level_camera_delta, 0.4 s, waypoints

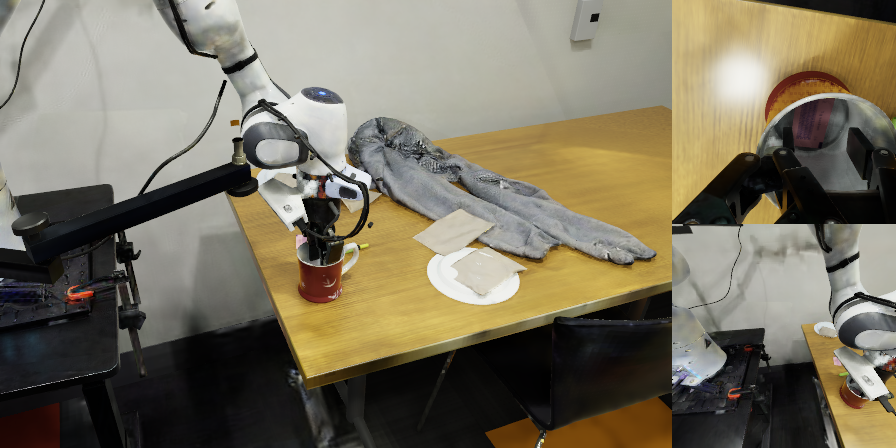R -21 711 938, -1 100 0, -47 0 88, 46. Camera 779, 1 55 83, 100 -1 0

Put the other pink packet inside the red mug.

R500435511500515500499
